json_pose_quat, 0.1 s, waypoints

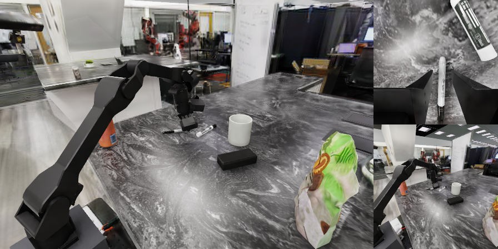R 536 97 22, 26 6 -96, -58 -79 -20, 29. Camera 10 -374 388, 66 60 -45, 66 -75 -4
{"arm": {"position": [0.536, 0.097, 0.022], "rotation": [0.069, -0.939, 0.316, -0.116], "gripper": 0.029}}

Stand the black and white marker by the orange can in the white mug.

{"arm": {"position": [0.537, 0.097, 0.017], "rotation": [0.072, -0.938, 0.316, -0.119], "gripper": 0.019}}
